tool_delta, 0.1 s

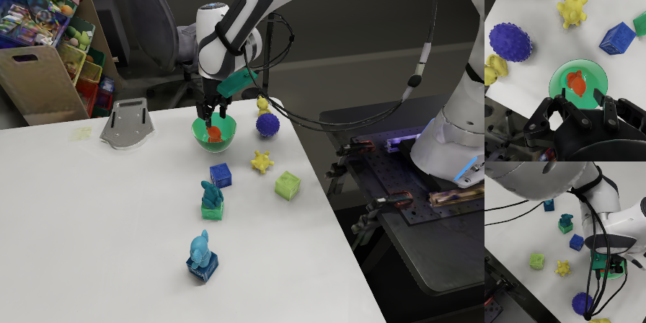R -88 615 742, -4 100 -7, -63 -8 -78, 66. Camera 726, 0 74 67, 100 0 0

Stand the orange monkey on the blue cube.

R497501504498498500501
